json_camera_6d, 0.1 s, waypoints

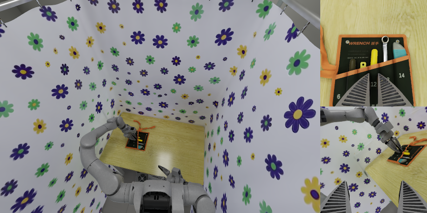R -40 504 1015, -85 -15 50, 52 -15 84, 119. L -260 330 1345, 31 63 71, -17 77 -61, 16. Camera 1293, -1 -62 -79
{"right": {"position": [-0.040, 0.504, 1.015], "rotation": [0.047, -0.978, -0.205, 0.520, -0.151, 0.841], "gripper": 0.119}, "left": {"position": [-0.260, 0.330, 1.345], "rotation": [0.935, -0.065, -0.348, -0.173, 0.774, -0.609], "gripper": 0.016}}

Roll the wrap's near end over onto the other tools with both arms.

{"right": {"position": [-0.041, 0.503, 1.015], "rotation": [0.052, -0.977, -0.205, 0.526, -0.147, 0.837], "gripper": 0.119}, "left": {"position": [-0.262, 0.328, 1.345], "rotation": [0.936, -0.068, -0.345, -0.168, 0.775, -0.609], "gripper": 0.030}}
